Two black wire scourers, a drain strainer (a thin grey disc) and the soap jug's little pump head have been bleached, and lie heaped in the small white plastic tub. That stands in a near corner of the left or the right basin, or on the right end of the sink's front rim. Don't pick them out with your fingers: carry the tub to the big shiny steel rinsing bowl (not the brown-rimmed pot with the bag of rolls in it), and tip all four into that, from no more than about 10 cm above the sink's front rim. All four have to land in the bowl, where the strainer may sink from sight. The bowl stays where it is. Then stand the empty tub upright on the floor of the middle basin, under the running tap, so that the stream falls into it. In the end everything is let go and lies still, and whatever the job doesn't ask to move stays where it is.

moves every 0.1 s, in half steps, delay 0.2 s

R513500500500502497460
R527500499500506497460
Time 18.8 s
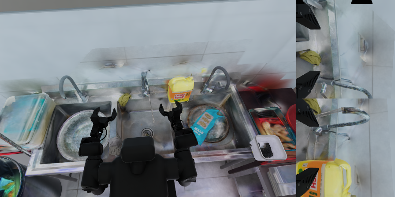C557 R535753408477525594597503523108e557784284 L423756399509525596600501491108e419788272

R563500495501514494460
R589500492501520492461e539492481
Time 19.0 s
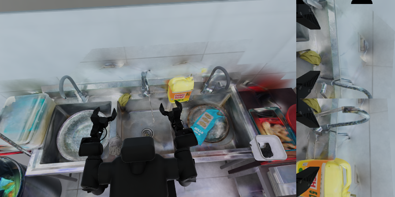C557 R537753408478525594598502522096e557784283 L423756399509525596600501491108e419788272

R615500490500528490477e545490479
R630500485498532488487
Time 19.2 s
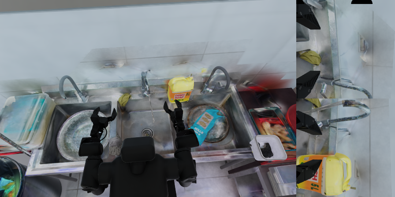C557 R546753407486525596599499515062e560784282 L423756399509525596600501491108e419788272

R631500481497534493495
R632502479498534494500
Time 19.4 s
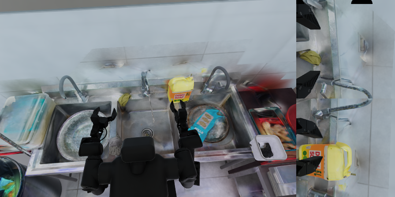C557 R555753406495526597600496506052e563783280 L423756399509525596600501491108e419788272

R632498476499536498500e512496490
R632502473497538500500e516496497
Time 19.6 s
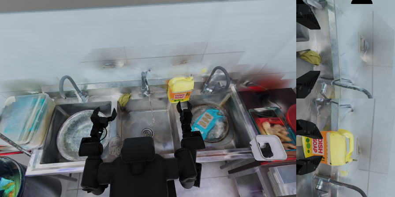C557 R572753404510527596599493492049e564783279 L423756399509525596600501491108e419788272

R634502469497538500500
R630498467497538503500
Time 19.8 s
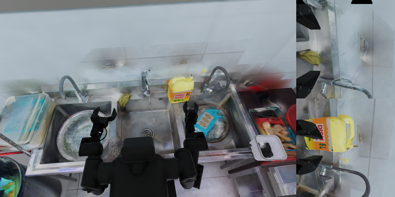C557 R585753401523528593597493478049e564783279 L423756399509525596600501491108e419788272

R629500463497538505500
R628494461499538506500e506500533
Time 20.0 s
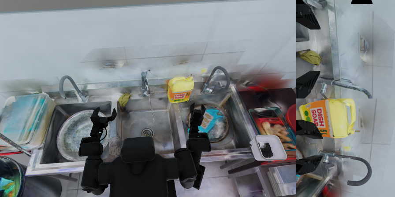C557 R599754398535529589594493466049e564783281 L423756399509525596600501491108e419788272

R627498457499540508500e511496540
R627498457499540508500
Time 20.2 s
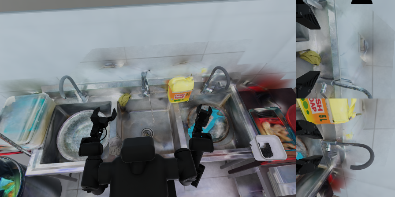C557 R611753394546531583588495453049e564783285 L423756399509525596600501491108e419788272

R624494456499540508500
R623494452498540510500
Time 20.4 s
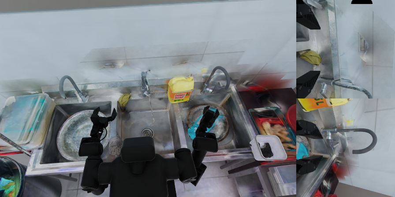C557 R624754389556533576581497441049e565783289 L423756399509525596600501491108e419788272

R621492449499540511500
R619492447497540513500e553472550
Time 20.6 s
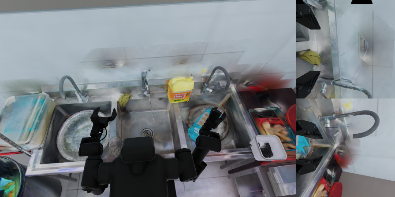C557 R637754384566536566572498430049e566781296 L423756399509525596600501491108e419788272

R618496446497538515500e572466535
R626498439497540515500
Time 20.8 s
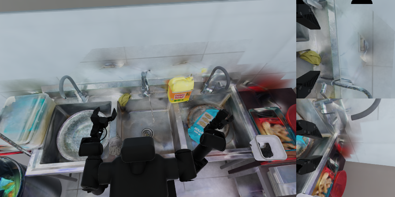C557 R645754380571539558564500423049e569780301 L423756399509525596600501491108e419788272

R622498440497540515500
R614498444495536517500
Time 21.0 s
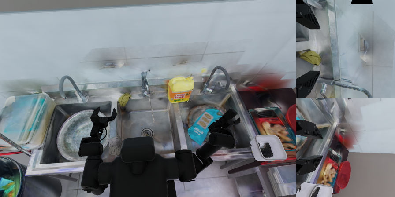C557 R661754372578545544548501412049e577775306 L423756399509525596600501491108e419788272

R614500441492536519500e570442533
R613500440491536520500
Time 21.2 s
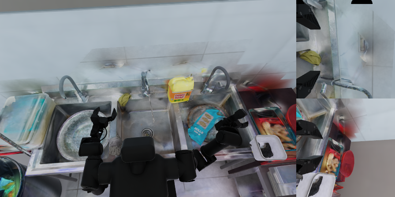C557 R673754366580550532536502407049e583770310 L423756399509525596600501491108e419788272

R613504440491534520500
R613506440489534522500
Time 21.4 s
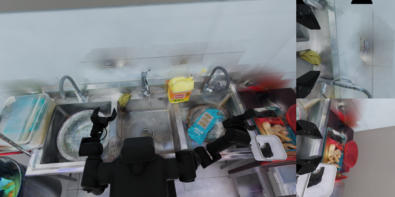C557 R682754361580555522526500404049e588766312 L423756399509525596600501491108e419788272

R599514448488528520500
R585522459487522518500
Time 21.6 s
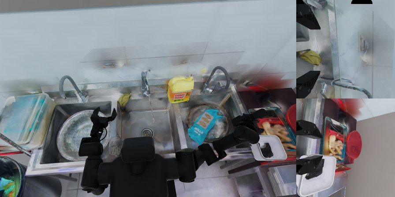C557 R696755352577563507511497401049e597756315 L423756399509525596600501491108e419788272

R558524476490514513500
R532520489492506506500
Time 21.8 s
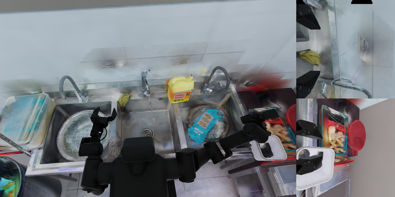C557 R705758348573568497503493400049e603749315 L423756399509525596600501491108e419788272

R513512497
R503504497
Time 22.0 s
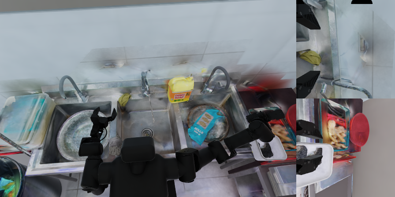C557 R709760347571570494501491400049e606745314 L423756399509525596600501491108e419788272

hold
hold
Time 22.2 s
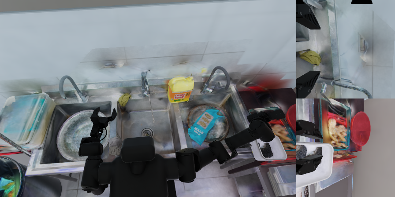C557 R709760347571570493501490401049e606745314 L423756399509525596600501491108e419788272

R503508500
R504516502
R507540505501502502500
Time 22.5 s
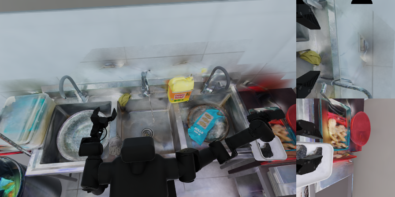C557 R710760347571570493500490400049e606745314 L423756399509525596600501491108e419788272

R509560508
R509570505
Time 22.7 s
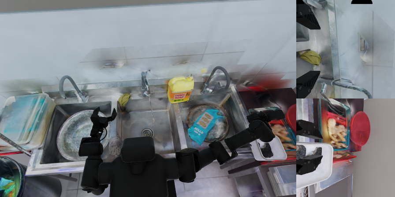C557 R711763347571570494500491400049e606746313 L423756399509525596600501491108e419788272

R511570501
R512568498
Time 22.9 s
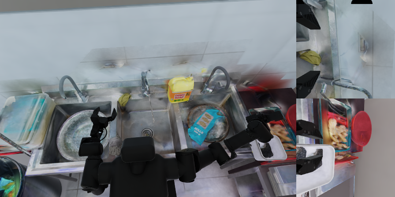C557 R712770348571570494500492400049e606748312 L423756399509525596600501491108e419788272

R510570497
R507558497
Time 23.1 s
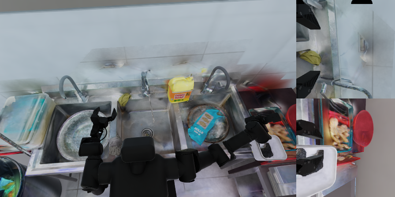C557 R713775348571570494500492400049e605749310 L423756399509525596600501491108e419788272

R507548497
R506532498
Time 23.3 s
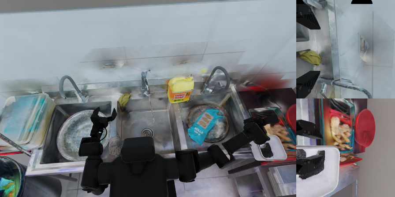C557 R714782348571571493500491400049e605751309 L423756399509525596600501491108e419788272

R502522499
R500510500500500500460
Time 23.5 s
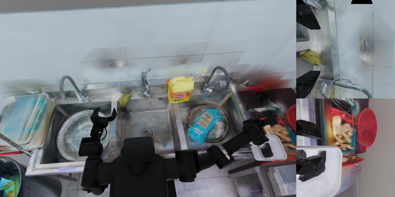C557 R715785348570571493500491400049e605751308 L423756399509525596600501491108e419788272

R500506500500500500460
R500504500500500500461
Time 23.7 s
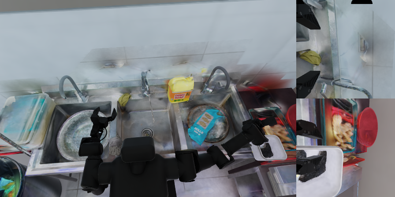C557 R715786348571571493500491400040e605752308 L423756399509525596600501491108e419788272

R499502498500500500479
R499504498501500502490
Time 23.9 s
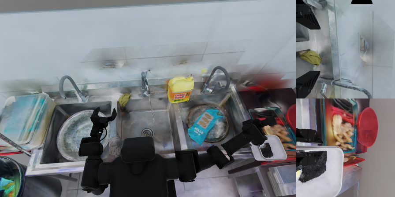C557 R715786348571570493499491400010e605752308 L423756399509525596600501491108e419788272

R499504498501500502490
R498504501500500500490
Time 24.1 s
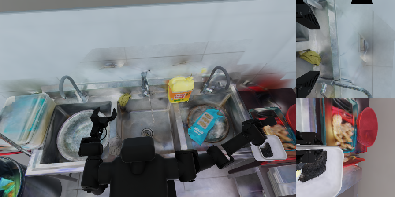C557 R715786348571570493499491400010e605752308 L423756399509525596600501491108e419788272

R498504501
R498504501
